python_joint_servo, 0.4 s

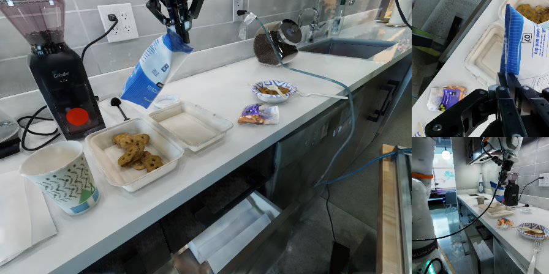R joints -16 15 23 -89 7 89 73, 562 98 243, -29 21 -94, 90 40 -19, 4. Camera 242 450 303, 52 -65 -56, -81 -58 -8
arm.servo_j([-0.284, 0.265, 0.406, -1.562, 0.130, 1.560, 1.282])
arm.gripper.move(0.004)

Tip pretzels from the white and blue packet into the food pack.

arm.servo_j([-0.383, 0.200, 0.369, -1.722, 0.194, 1.721, 0.967])
arm.gripper.move(0.000)
